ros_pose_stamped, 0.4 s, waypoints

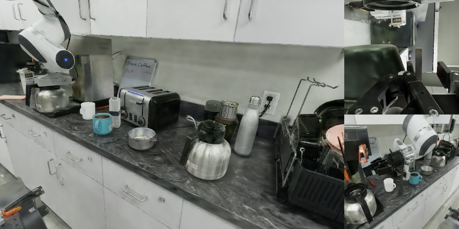R 383 603 278, 0 99 -17, -100 0 0, 39. Camera 121 -472 396, 74 57 -34, 63 -77 9
pose: {position: {x: 0.3828, y: 0.6027, z: 0.2778}, orientation: {x: -0.540, y: 0.541, z: 0.456, w: 0.455}}
gripper: {position: 0.0395}

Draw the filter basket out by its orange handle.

pose: {position: {x: 0.3843, y: 0.6686, z: 0.2635}, orientation: {x: -0.541, y: 0.541, z: 0.456, w: 0.454}}
gripper: {position: 0.0393}
